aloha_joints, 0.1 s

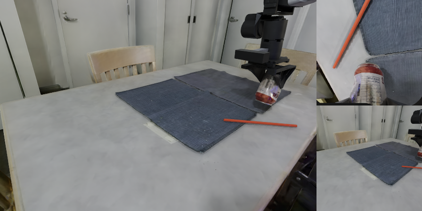R joints -14 125 108 -78 5 -92, 379 -157 110, -10 -7 -99, 97 -22 -8, 62. Camera 198 513 310, 66 -59 -47, -65 -76 4
[-0.249, 2.187, 1.891, -1.357, 0.087, -1.600, 0.84]

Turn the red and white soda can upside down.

[-0.186, 2.294, 1.953, -1.255, 0.366, -1.527, 0.78]
